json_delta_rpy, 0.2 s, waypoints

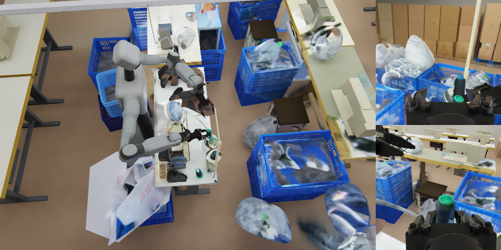R 546 -331 311, 84 33 -44, 40 -91 8, 38. L 557 -241 417, 33 -91 -26, -93 -36 8, 79. Camera 350 -1190 2148, 2 45 -89, 100 -7 -1

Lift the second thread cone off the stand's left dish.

{"right": {"position": {"x": 11.7, "y": 2.5, "z": 48.8}, "rotation": {"roll": 0.1, "pitch": -0.9, "yaw": 5.5}, "grip": 0.00}, "left": {"position": {"x": -0.1, "y": 0.0, "z": 0.0}, "grip": 0.90}}
